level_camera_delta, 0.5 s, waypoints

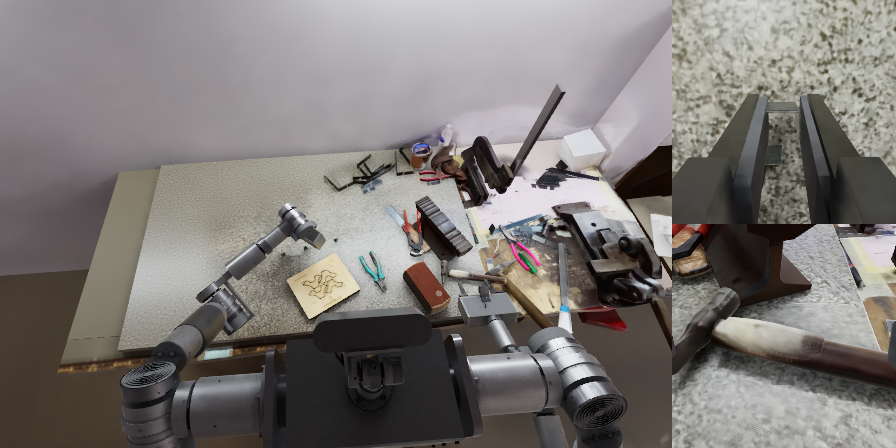R 428 1161 487, -7 41 91, 100 -2 9, 80. L -123 1201 680, 14 97 21, 81 1 -59, 11. Camera 1246, -2 85 53, 100 2 0

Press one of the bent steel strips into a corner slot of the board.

R500498501 L553440424501526502494
